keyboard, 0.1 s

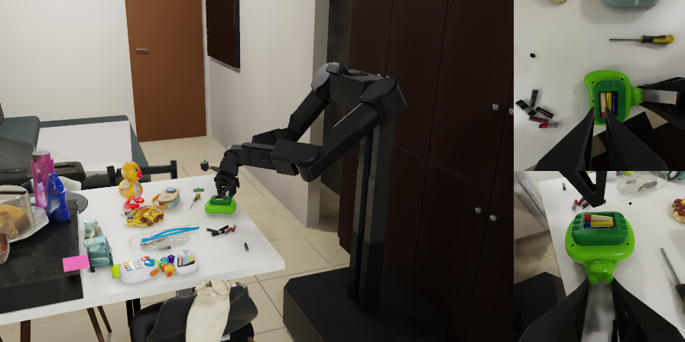R -134 803 1860, -10 59 -81, -99 1 12, 34. L -139 734 1759, -29 96 5, 14 -1 99, 17. Camera 820, 0 34 94, 100 0 0

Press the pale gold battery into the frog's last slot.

R> x13 L> d1 f1 w2 x17
